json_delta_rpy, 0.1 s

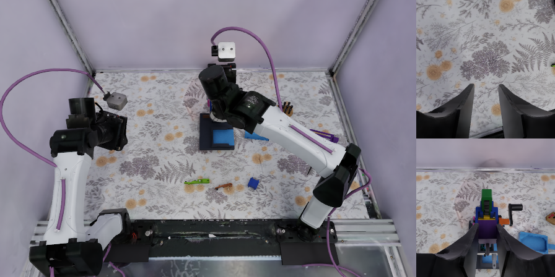R 366 -17 360, 96 1 -27, 1 -100 2, 22. L 241 293 236, 64 -22 -74, -33 -94 0, 30. Camera -192 20 958, 51 0 -86, -1 -100 0

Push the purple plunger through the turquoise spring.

{"right": {"position": {"x": 0.1, "y": 0.1, "z": -1.6}, "grip": 0.13}}
